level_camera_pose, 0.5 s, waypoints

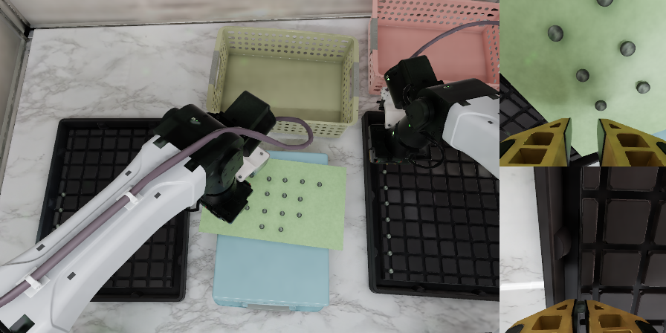R 256 656 239, -1 100 7, 100 1 -1, 7. L -56 581 133, -1 100 -1, 79 0 -62, 18. Camera 694, -1 95 32, 100 1 0
R564664310499600507600501499007 L486645283499600499579500438018

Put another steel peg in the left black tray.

R566664310501600510600500496003 L489646283500600500578500438018
